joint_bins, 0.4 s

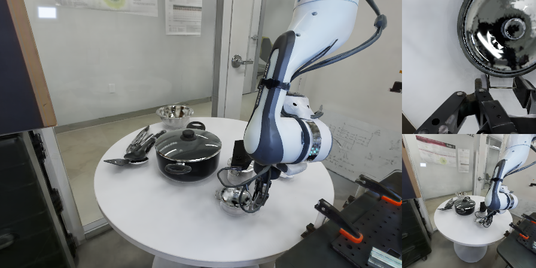R joints 1 40 20 -148 38 196 115, 371 113 29, 8 8 -99, 69 -73 -1, 32. Camera 37 552 518, 74 -51 -45, -56 -83 3

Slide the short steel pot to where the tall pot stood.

128 129 128 128 128 128 128 18
